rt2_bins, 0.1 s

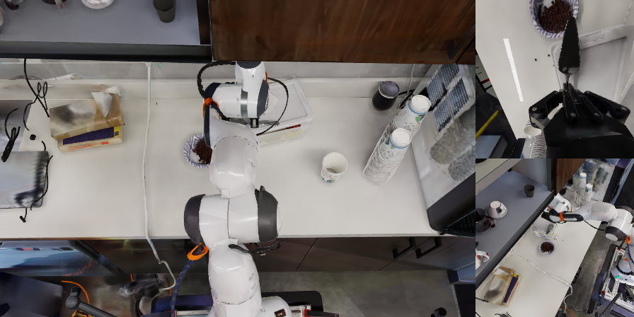R 679 -58 181, 1 -8 -100, 100 -1 1, 7. Camera -71 17 1384, 45 -1 -89, -2 -100 0

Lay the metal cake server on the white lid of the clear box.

0 137 120 125 131 129 135 255
